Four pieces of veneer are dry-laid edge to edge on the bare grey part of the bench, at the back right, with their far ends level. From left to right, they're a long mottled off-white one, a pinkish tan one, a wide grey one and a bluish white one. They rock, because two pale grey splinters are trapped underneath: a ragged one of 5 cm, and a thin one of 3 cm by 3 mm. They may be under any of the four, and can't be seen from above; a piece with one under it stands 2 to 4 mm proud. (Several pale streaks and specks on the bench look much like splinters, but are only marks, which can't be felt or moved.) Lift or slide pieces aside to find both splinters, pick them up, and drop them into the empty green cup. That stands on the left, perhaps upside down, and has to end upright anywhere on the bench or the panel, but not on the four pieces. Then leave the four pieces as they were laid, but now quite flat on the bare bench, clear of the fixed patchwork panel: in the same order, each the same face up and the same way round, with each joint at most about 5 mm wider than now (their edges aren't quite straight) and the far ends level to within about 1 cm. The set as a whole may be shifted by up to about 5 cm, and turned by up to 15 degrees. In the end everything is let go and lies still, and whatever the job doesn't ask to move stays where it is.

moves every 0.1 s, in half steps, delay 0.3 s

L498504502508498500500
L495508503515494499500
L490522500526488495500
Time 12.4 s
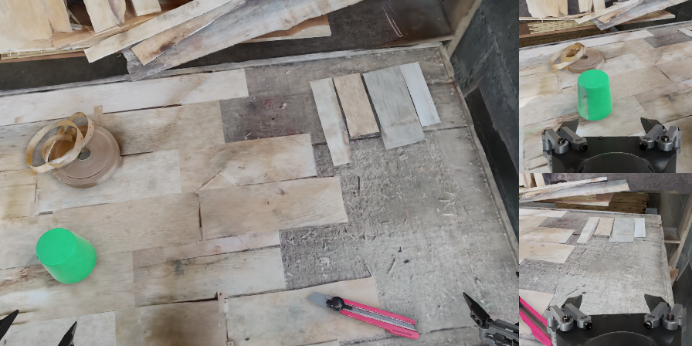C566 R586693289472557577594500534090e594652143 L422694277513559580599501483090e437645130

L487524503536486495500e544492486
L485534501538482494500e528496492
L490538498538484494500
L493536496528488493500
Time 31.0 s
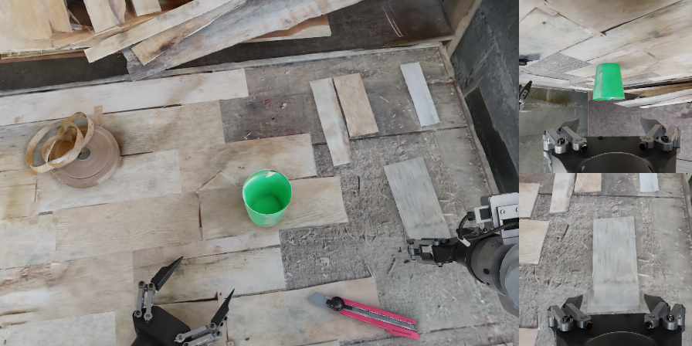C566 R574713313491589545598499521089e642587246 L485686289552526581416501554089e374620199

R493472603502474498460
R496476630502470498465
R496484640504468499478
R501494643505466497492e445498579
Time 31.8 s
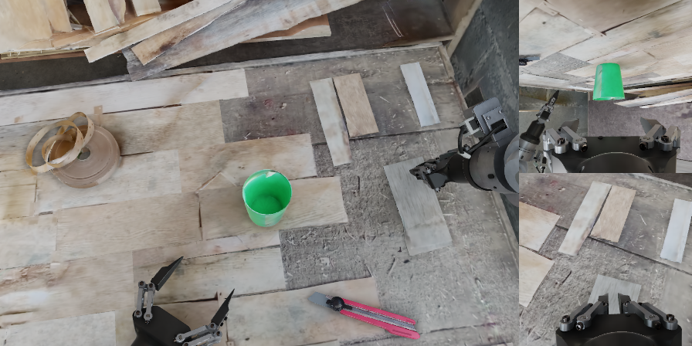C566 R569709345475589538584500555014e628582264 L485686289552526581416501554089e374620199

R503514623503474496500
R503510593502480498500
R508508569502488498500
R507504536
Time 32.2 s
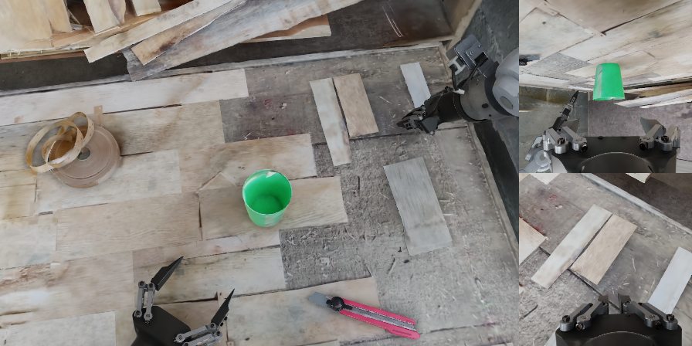C566 R566711370466589531568501574014e613587281 L485686289552526581416501554089e374620199

R505502515
hold
hold
hold
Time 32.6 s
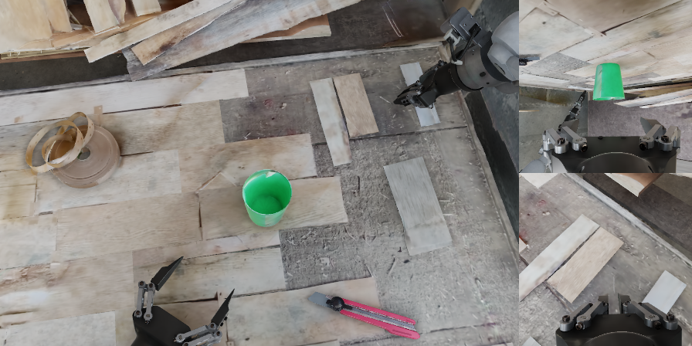C566 R567712381464589529562500578014e604594288 L485686289552527581416501554089e374620199

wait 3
R490508508
R483516513
R478520516
R480520516
R490516510
R495514503
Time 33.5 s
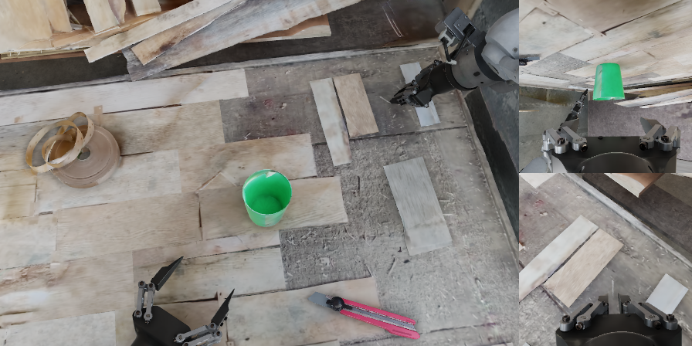C566 R565715382464589529562499579014e602596289 L485686289552527581416501554089e374620199

R500510502
R498508502
R498504500
R498504498
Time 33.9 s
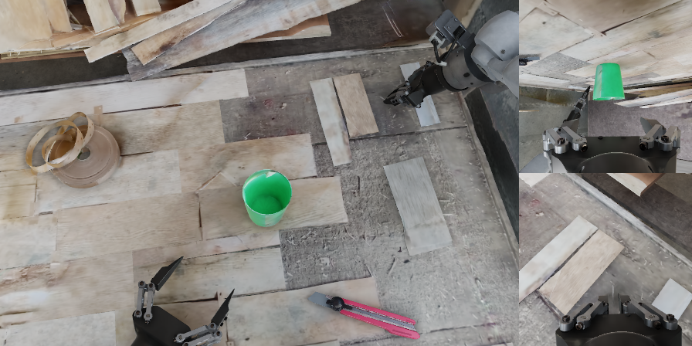C566 R564718384465589529562499579014e600599291 L485686289552527581416501554089e374620199

R498504498
R500504498
R498504498
R498504498
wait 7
R500502498500500500486
R500502498500500500486
R500502498500500500493
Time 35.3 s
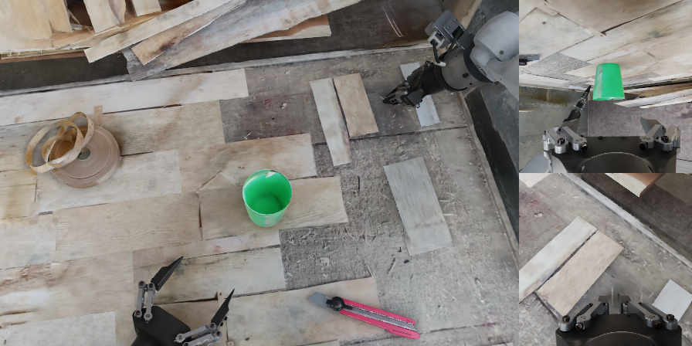C566 R563718385464589529562499579014e599600291 L484686289552527581416501554089e374620199

hold
hold
hold
R502482498
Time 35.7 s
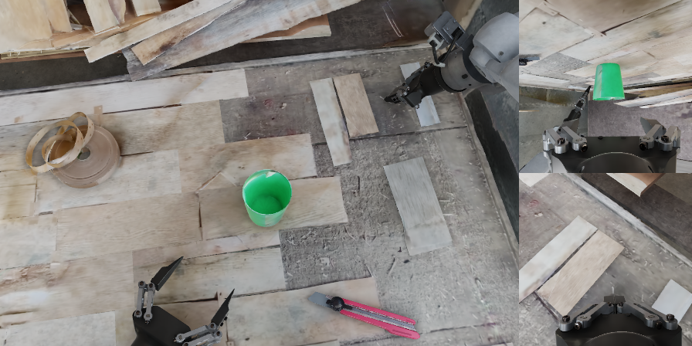C566 R563718384464589529562499579001e600600291 L484686289552527581416501554089e374620199

R500466498
R489446492
R477434485502502500500
R450440457502506500500
R428448434500510500500
R409452414498510502500
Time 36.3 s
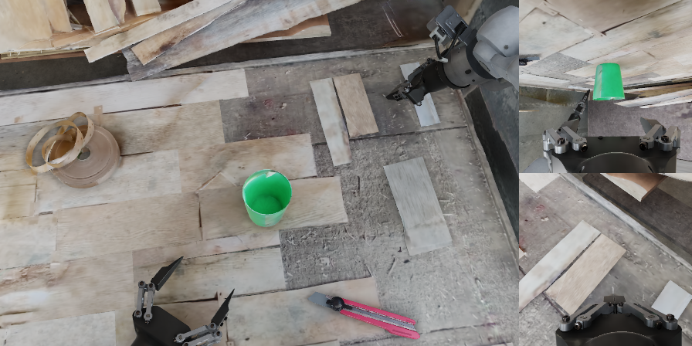C566 R562712382465589529562499578001e602594289 L484686289552527581416501554089e374620199

R405450413499508504500
R407450414499508504500
R407452414500510502500
R407450416502508502500
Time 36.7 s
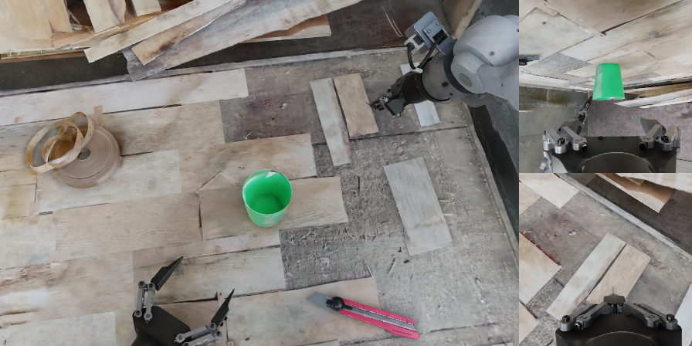C566 R550703370469589532569498572001e607582284 L484686289552527581416501554089e374620199

R409450414500508502500
R409456414500510502500e473452492
R407460414502510502500e461452500
R410474412500508500500
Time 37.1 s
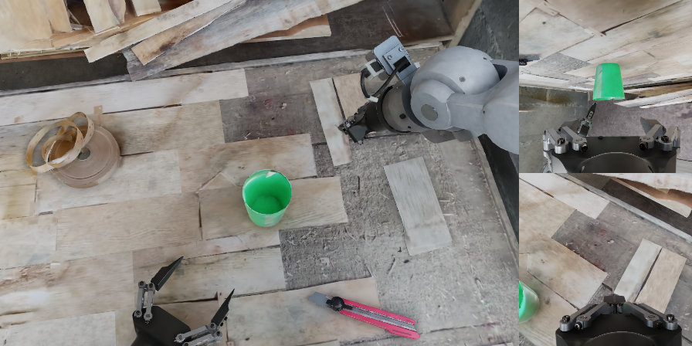C566 R533695354471589535575499566001e608575280 L484686289552527581416501554089e374620199

R412486412500508500500
R421496427502508500500
R435506438500506500500
R463522464
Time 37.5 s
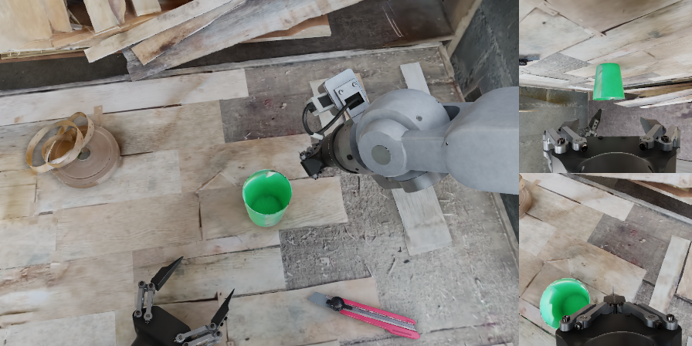C566 R516690337474589537581499559001e602568280 L484686289552527581416501554089e374620199

R481530484e490526518
R498520500e502522511
R497504504
R496492509
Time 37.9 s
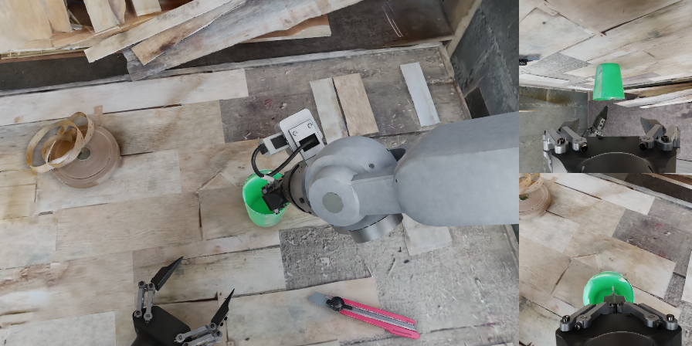C566 R506692326476589538583499556001e594568284 L484686289552527581416501554089e374620199

R498494508
R498494508
R498494508
R498494508
R499496506
R500498502
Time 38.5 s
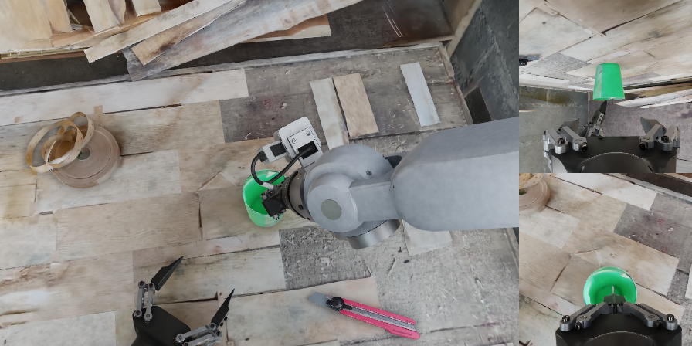C566 R506695325476589538583499556001e594571286 L484686289552527581416501554089e374620199

hold
hold
hold
R498500500500500500521
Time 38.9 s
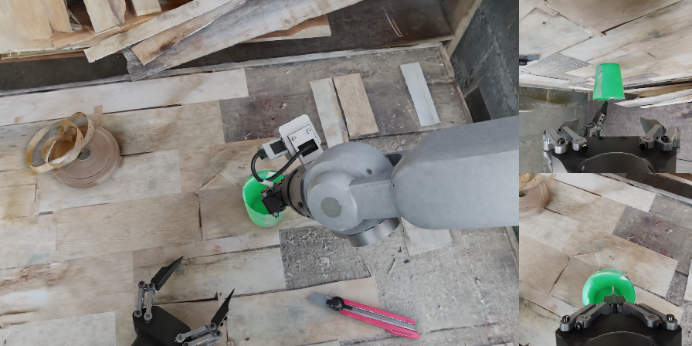C566 R506694326476589538583499556001e594571286 L484686289552527581416501554089e374620199

R500500500500500500521
R500500500500500500517
R500500500500500500505
hold
hold
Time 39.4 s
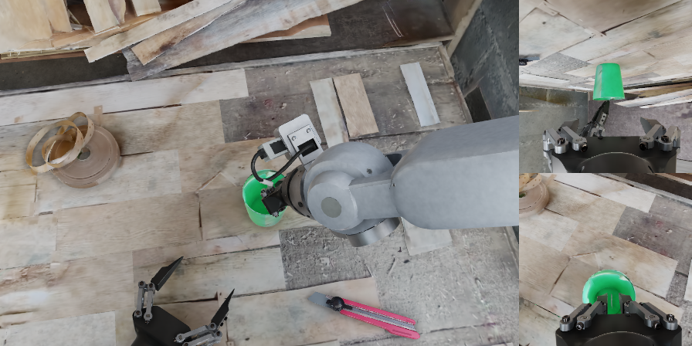C566 R505694326475589538583499556019e594571286 L484686289552527581416501554089e374620199

hold
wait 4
R515494507500502500528
R529488516500504500528
R560492535500508500520
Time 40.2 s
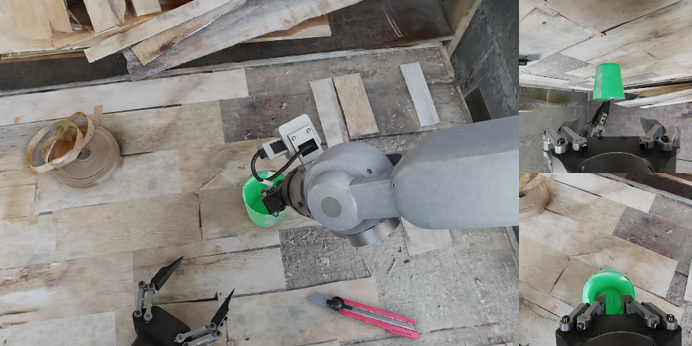C566 R505694326475589538583499556021e595571285 L484686289552527581416501554089e374620199

R581498545500512500505
R602510560500516500500
R608518563500516500500
R615530566500516498500
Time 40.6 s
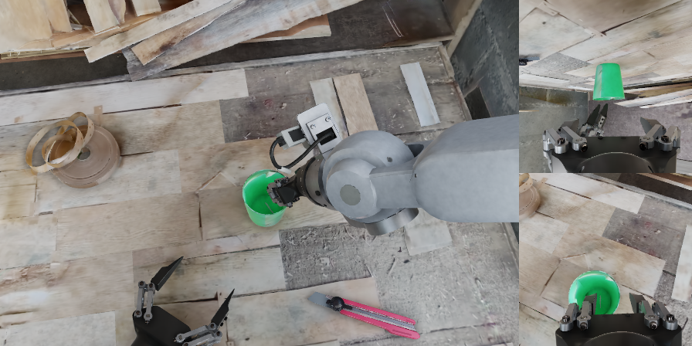C566 R513692331476589539585499553048e600570283 L484686289552527581416501554089e374620199

R611534564500516498500e551534482
R612538560498518500500e546538483
R610538559498518500500
R611536564500516498500
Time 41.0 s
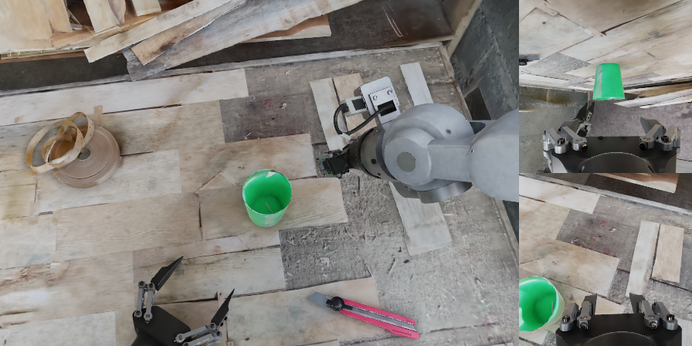C566 R533696343480589542590499544048e610573278 L484686289552527581416501554089e374620199

R612538562500516498500
R616538563500516500500
R614538562498516500500
R611536557498516498500
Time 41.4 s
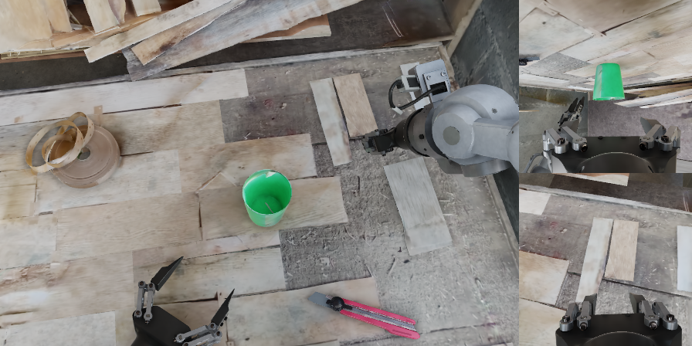C566 R554702355485589544594499535048e617579275 L484686289552527581416501554089e374620199

R599532553500516498500
R576526538500512498500
R556520528500508498500
R528510512
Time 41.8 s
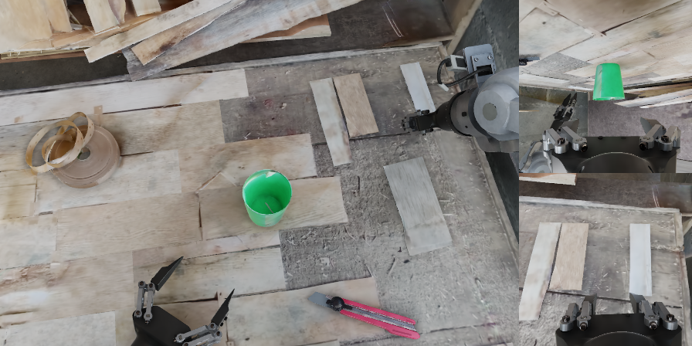C566 R575709367489589545597500525048e620584275 L484686289552527581416501554089e374620199

R514506503
R502504498
R502504498
R503504496
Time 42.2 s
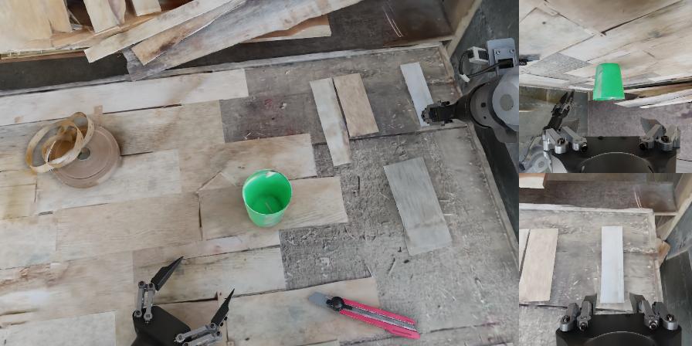C566 R583711372491588546598499520048e620587276 L484686289552527581416501554089e374620199

R503504496
R502504498
R502504498
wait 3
R497508505
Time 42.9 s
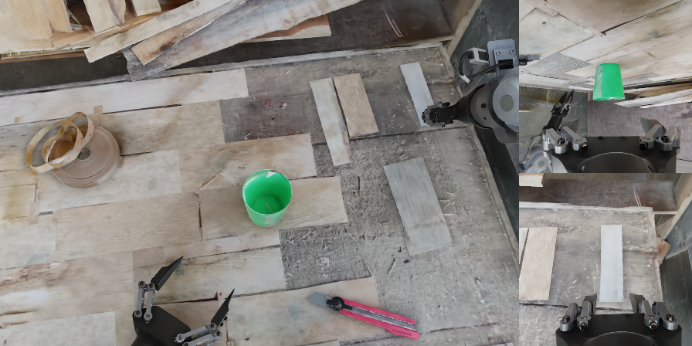C566 R584712372492589546598499520048e620587276 L484686289552527581416501554089e374620199

R496516511500502500500
R493520515
R492518517500504502500
R494516511
R497512505
R498510502
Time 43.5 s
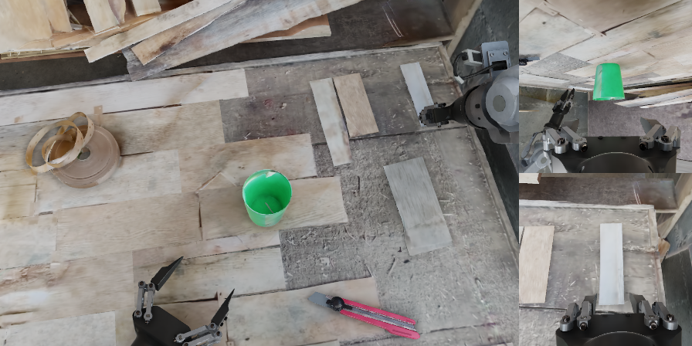C566 R583715374492589545598499519048e618589278 L484686289552527581416501554089e374620199

R497506504
R495502503
R496502501
hold
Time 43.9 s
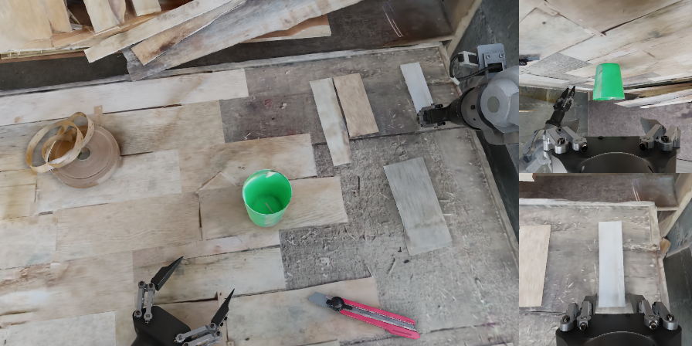C566 R583718375493589545598499518048e617591280 L484686289552527581416501554089e374620199

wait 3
R498500498500500500474
R498500498500500500474
R500502498500500500482
R500502498500500500486
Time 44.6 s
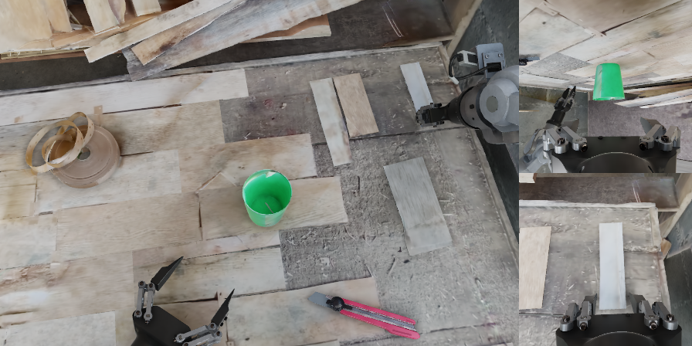C566 R583718375492589546598499518045e616591280 L484686289552527581416501554089e374620199

R500500498500500500486
R500500498500498500486
R500486498
R500470498
R480462498
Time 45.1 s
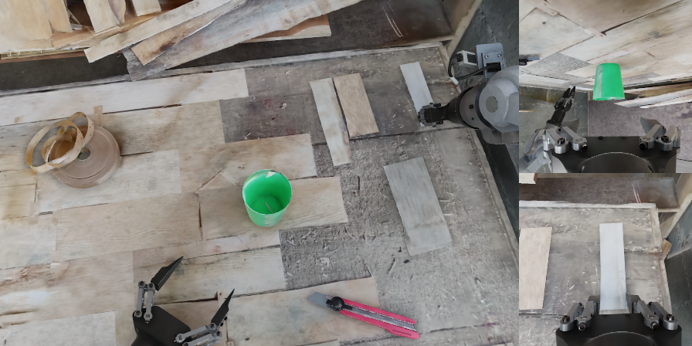C566 R583718375492589546598499518038e617591280 L484686289552527581416501554089e374620199

R462462498
R431478488
R413488484500496500490
R429508487
